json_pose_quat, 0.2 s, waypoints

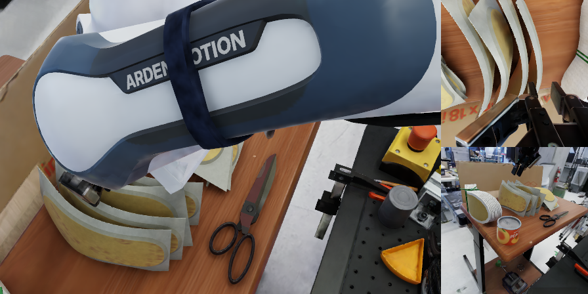R 621 128 156, 27 20 -94, 1 98 21, 24. Camera 363 353 670, 23 -54 -81, -92 -40 0
{"arm": {"position": [0.621, 0.128, 0.156], "rotation": [0.134, 0.022, 0.985, 0.103], "gripper": 0.024}}

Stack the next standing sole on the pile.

{"arm": {"position": [0.627, 0.137, 0.150], "rotation": [0.141, 0.021, 0.987, 0.071]}}
